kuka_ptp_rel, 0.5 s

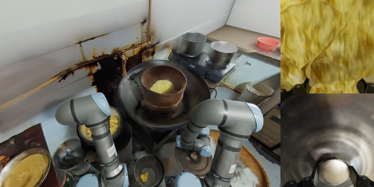R joints -103 -124 -143 -15 89 -9, 258 -455 608, -21 2 -98, -8 -100 0, 62. L joints -72 -123 -115 -37 91 -82, 527 282 673, -9 -2 -100, 98 16 -9, 77. Camera -101 -38 1747, 69 1 -72, -1 -100 -3

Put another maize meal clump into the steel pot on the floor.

R: GRIP(44.6)
L: PTP_REL {A1 -0.11, A2 -0.06, A3 0.07, A4 0.00, A5 0.26, A6 -0.14}
L: GRIP(69.2)
